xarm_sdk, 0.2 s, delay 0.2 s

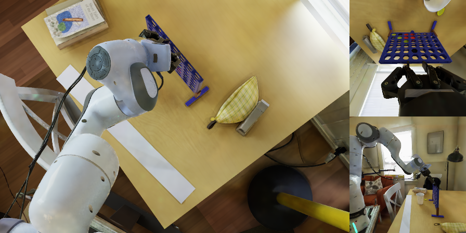R 672 94 258, 52 -22 -82, 37 93 0, 48. Camera 400 -70 1266, 10 6 -99, 49 -87 0
arm.set_servo_cartesian([671.7, 94.3, 257.6, -179.7, 34.5, 158.2])
arm.set_gripper_position(464)

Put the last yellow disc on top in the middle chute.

arm.set_servo_cartesian([660.2, 104.5, 263.5, -175.0, 32.3, 167.1])
arm.set_gripper_position(642)
